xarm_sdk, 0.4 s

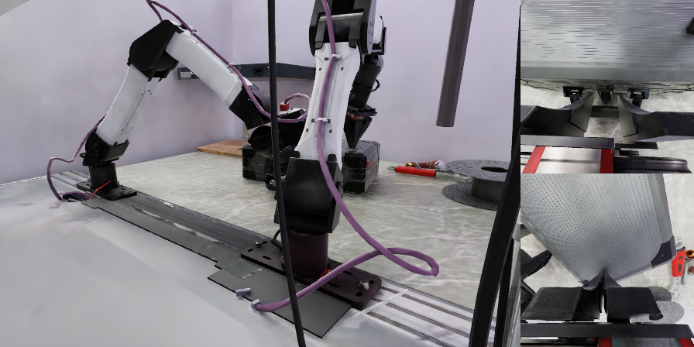R 424 -155 116, 9 38 -92, 96 -28 -2, 0. L 305 -64 42, 89 21 -41, 23 -97 1, 51. Camera -373 -551 264, 73 64 -26, 66 -75 -1
right.set_servo_cartesian([423.9, -154.9, 116.0, -179.0, -22.7, 73.4])
right.set_gripper_position(0)
left.set_servo_cartesian([304.6, -64.0, 41.9, 178.9, -65.6, 14.5])
left.set_gripper_position(499)

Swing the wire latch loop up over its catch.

right.set_servo_cartesian([422.5, -157.0, 110.1, -178.7, -21.7, 73.2])
right.set_gripper_position(5)
left.set_servo_cartesian([304.7, -64.6, 41.8, 178.9, -65.5, 14.4])
left.set_gripper_position(455)
